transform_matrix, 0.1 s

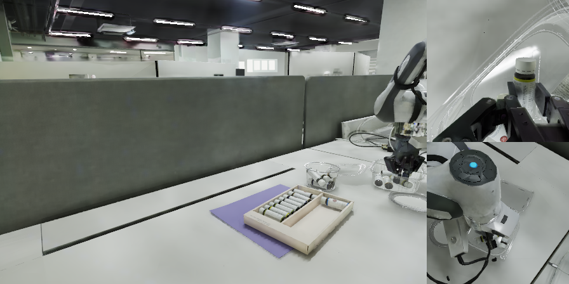R 466 -504 20, 0 0 -100, 51 86 0, 23. Camera 185 518 376, 79 -57 -23, -59 -81 -3
matrix: -0.862 0.507 0.000 0.466 0.507 0.862 0.003 -0.504 0.001 0.003 -1.000 0.020; gripper: 0.023

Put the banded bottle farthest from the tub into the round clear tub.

matrix: -0.862 0.507 -0.001 0.467 0.507 0.862 0.003 -0.504 0.002 0.002 -1.000 0.020; gripper: 0.000
